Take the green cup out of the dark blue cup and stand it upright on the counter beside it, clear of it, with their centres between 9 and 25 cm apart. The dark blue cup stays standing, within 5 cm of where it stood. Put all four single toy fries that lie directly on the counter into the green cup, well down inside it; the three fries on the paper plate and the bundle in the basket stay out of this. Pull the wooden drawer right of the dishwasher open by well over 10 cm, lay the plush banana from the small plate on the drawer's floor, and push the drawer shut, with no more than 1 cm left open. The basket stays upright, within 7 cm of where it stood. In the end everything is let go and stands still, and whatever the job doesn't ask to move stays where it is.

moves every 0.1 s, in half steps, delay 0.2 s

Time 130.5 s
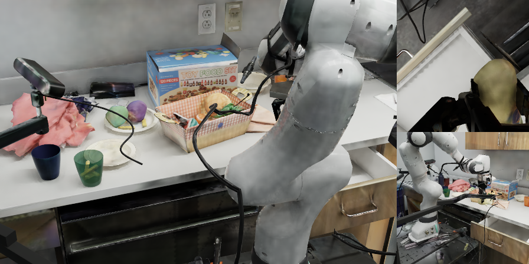C529 R569680561498600502407498537040e559561453

R580528529
R581530531
R586532531497500499490
R575528528
R562532527
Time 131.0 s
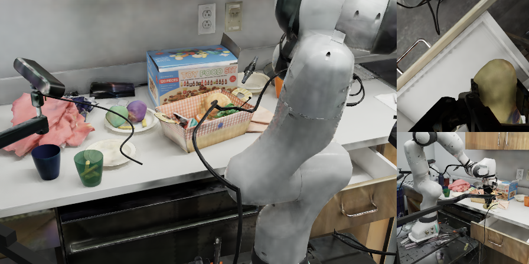C529 R581685564500600501407500537040e558561461

R549534525
R543534523
R538532519
R535526518
R530522517
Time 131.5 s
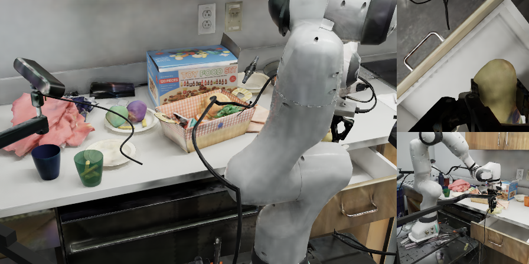C529 R589691565500600500408500538040e556561470

R528518518
R527516516
R527514516
R527514516
R523510514
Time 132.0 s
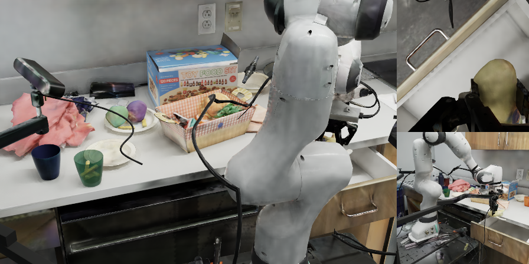C529 R592695566501600499408501538040e555562475

R519506514
R516504514
R514502515
R513500513
R513500513
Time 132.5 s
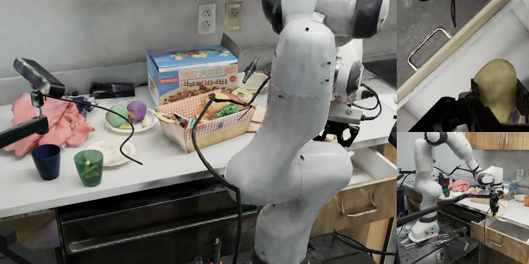C529 R593696566501600499408501538040e554562477

R512500511
R507502507
R503502505
hold
hold
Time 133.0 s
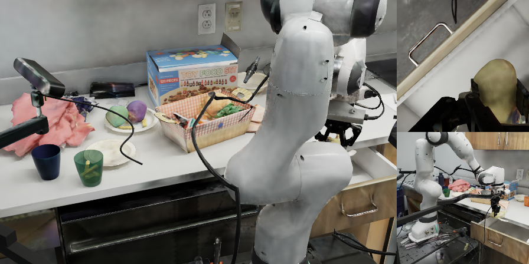C529 R595696568500600500407500537040e554562479

hold
hold
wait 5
R497524499
R497550499
R498576497
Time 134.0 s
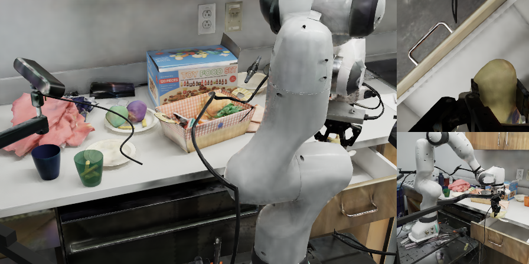C529 R595696568500600500407500537040e553563482

R500594493
R504600491
R506600494
R504594500500498496490
R503588505503498493490
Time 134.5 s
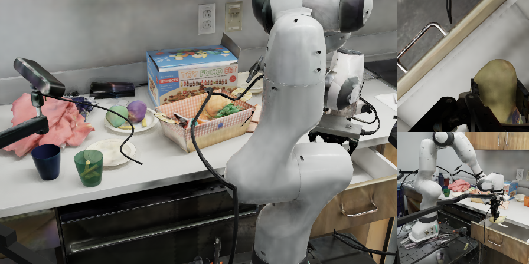C529 R594710568499600501407498538040e551566492

R502578511507498493490
R500570514512498492490
R499564517512500492490
R499562517513500491490
R499560517513498491490
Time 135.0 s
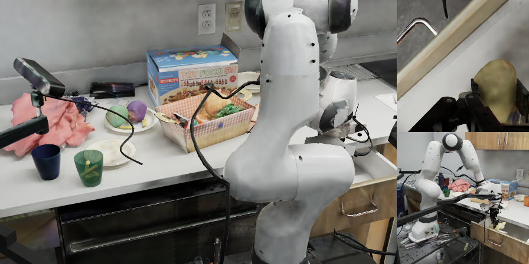C529 R593725571503600508408499538040e550573505

R499558517515498493490
R501542513510498494490
R504538514508498495490
R504532517508498495490
R500530519510498496490
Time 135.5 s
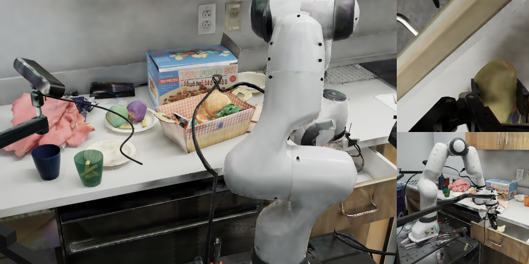C529 R592733573506599515408500538040e554578512

R502526515507498496490
R504524514505498497490
R504520514505498497490
R502520515505498497490
R503518512
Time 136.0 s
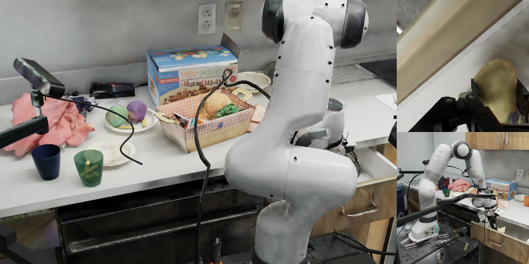C529 R591738575508598520407500538040e561582515

R502518511505500497490
R502518511
R501514509
R504510507
R504506507
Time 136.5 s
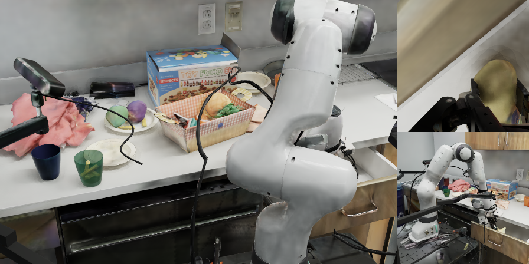C529 R591740576508597522408499538040e564584516

R503504505
R502502506
R503502505
R502502503
hold
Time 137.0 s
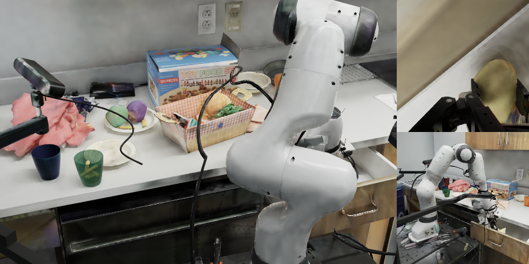C529 R591741577509597522408500538040e566585516

hold
hold
hold
hold
R498500501500500500524
R498500501500500500524
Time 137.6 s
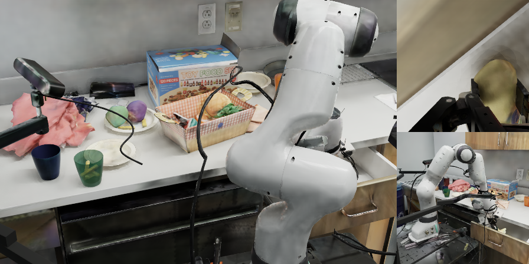C529 R592741577509597522407500538040e566585517

R500500500500500500524
R500500500500500500517
R500500500500500500507
hold
hold
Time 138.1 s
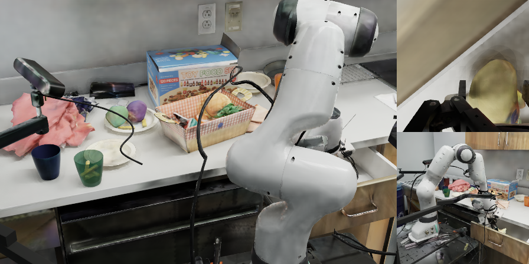C529 R592741577509597522407500538064e564585516

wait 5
R497482495
R496464490
R499450479492494503500
R497444476489492505500
R491424463479488508500
R482410452473482513500
R478398436466480514500
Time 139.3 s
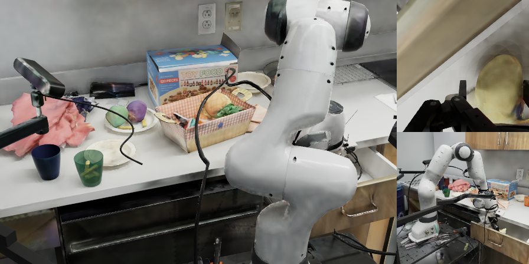C529 R594737577508598518406502534063e558581514

R464388425471476511500
R455384417478474510500
R444384412484472508500
R436384410487472509500
R444416427491482508500
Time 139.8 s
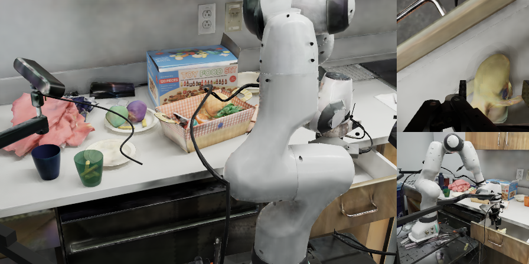C529 R593719570504600504401504515063e549571501

R453448442495492510500
R468476454495500508500
R478494462493502504500
R484500467494502502500
R486500471494502502500
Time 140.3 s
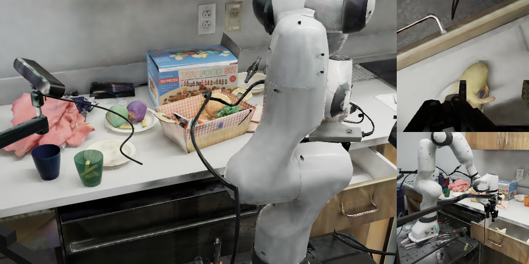C529 R587709564501600502400501506063e551564485

R488496477
R493494485
R496494493
R499496498
hold
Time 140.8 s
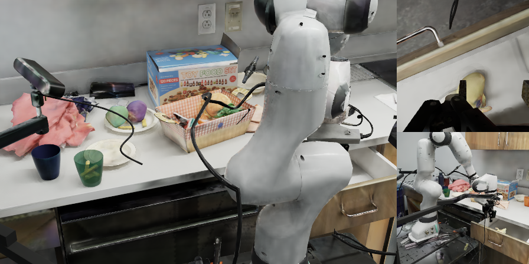C529 R586708561500600500400500507063e552563484

hold
hold
hold
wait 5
R505504471500490500460
R507504441500478500460
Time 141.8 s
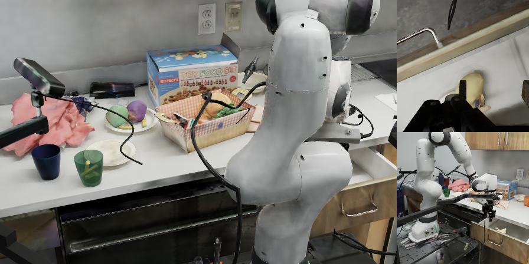C529 R585708561500600500400500506062e553563481

R509502425500472500460
R509500414504472502460
R511498410508472505460
R508498416509476506470
R506520435510484505480
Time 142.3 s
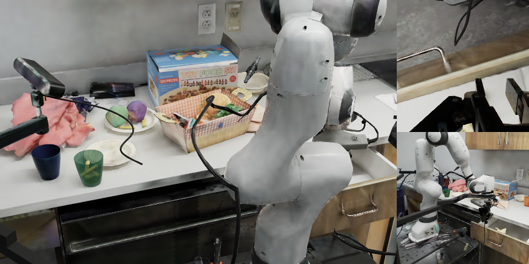C529 R588711549502600496400502494020e555562478

R504544455510490505489
R502558480508492502500
R502566499506494501500
R502552515
R508538523500496493500
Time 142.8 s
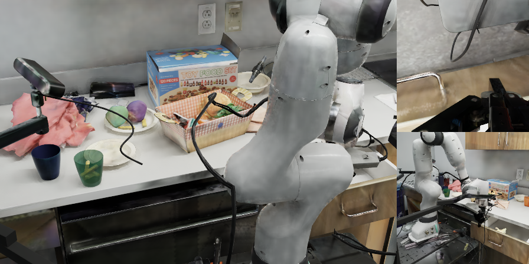C529 R587717540497600500401497488000e556562475

R507524533500496493500
R505514542504498495500
R500516557512498500500
R497520566518498503500
R493528585527498504500
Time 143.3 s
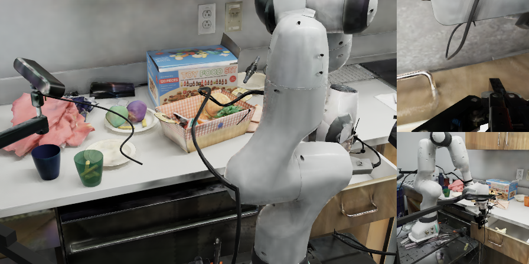C529 R585722543498600500401498488000e552564487

R490534599532496506500
R486540608535496506500
R485544611538496507500
R485548614538498507500
R484550617536498508500
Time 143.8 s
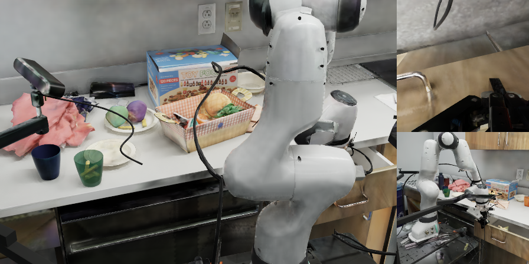C529 R580726556491598519401494487000e551569497

R484550617535498506500
R484546612531498508500
R490536592525500506500
R492530581522500505500
R494526568519500504500
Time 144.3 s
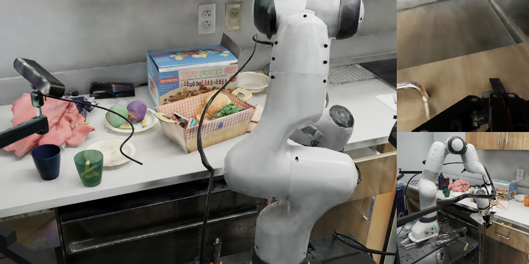C529 R575733572485592537402491485000e554575508

R494524561517500504500
R498520549513500501500
R499518543513500501500
R500514538512502500500
R500514538510502501500
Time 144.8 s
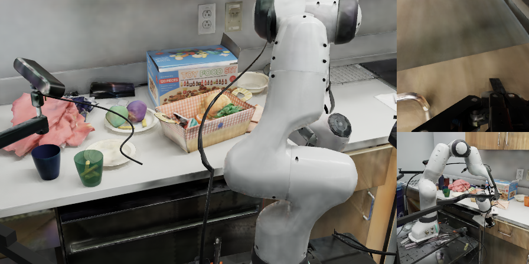C529 R572736581482588544402489483000e555580514

R502512532509502499500
R502512532509502499500
R500512533509500499500
R500510531509500499500
R500510531507500500500
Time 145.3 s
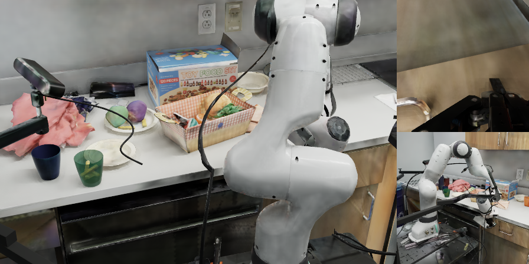C529 R572737584482586547402489483000e555581515

R502510525506502498500
R504508521
R505508518
R504506517
R505506516
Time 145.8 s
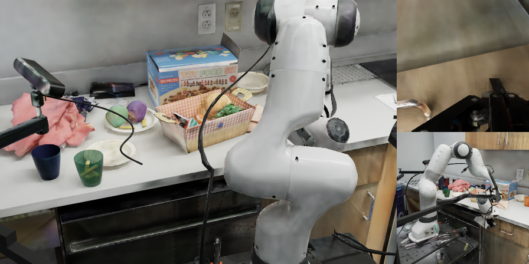C529 R571737585481586548402488483000e555582516

R505506516
R504506514
R502504511
R502502506
hold
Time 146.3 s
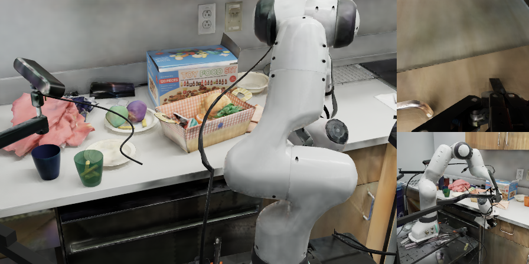C529 R572738587482585550402489484000e555583517

hold
hold
hold
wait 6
R507488474494500499540
R516478454488500496540
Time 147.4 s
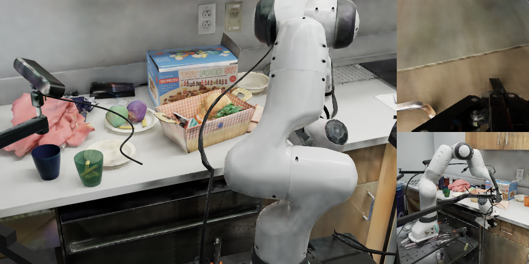C529 R572738588483585550402490484001e555583517

R522462434480500494540
R523444421475500494540
R523420414471502492540
R521404411469504492540
R516400414470504491540
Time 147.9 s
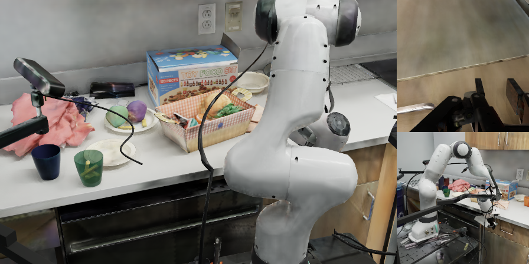C529 R577733580487591538402492484045e555578511

R507414425477504493538
R503422427478506495529
R499440432481506496520
R495460444486506497510
R486478456491504501500
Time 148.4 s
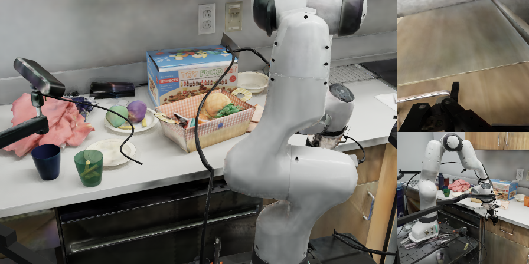C529 R581720572492596526401496485087e552570499

R486490466494504502500
R489496471
R491498475
R492498477
R493496481
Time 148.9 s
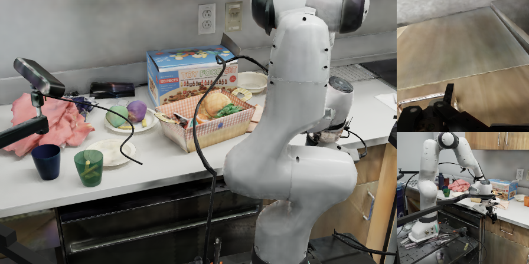C529 R580717569493597524401496487088e551567494

R494496487
R496496493
hold
hold
hold
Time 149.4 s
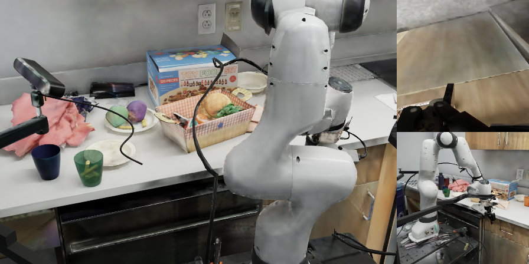C529 R579717566493597523401496488088e551566492

hold
R502502503
R502502503
R502502503
R502502503
R502502503
R502502503
R502502503
R502502503
R502502503
R502502503
R502502503
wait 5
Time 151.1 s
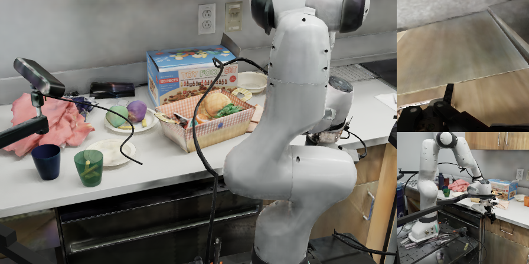C529 R579717567492597523401495488088e551566492

done
